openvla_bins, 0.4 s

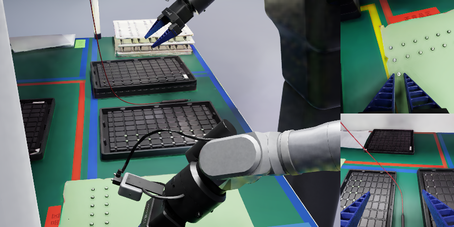R -61 -229 1342, -78 62 5, -27 -41 87, 103. L -83 259 834, -70 60 38, 12 -43 89, 20. Camera 616, 0 -90 -44

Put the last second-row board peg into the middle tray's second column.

128 128 128 128 128 128 255 128 130 129 128 128 128 51
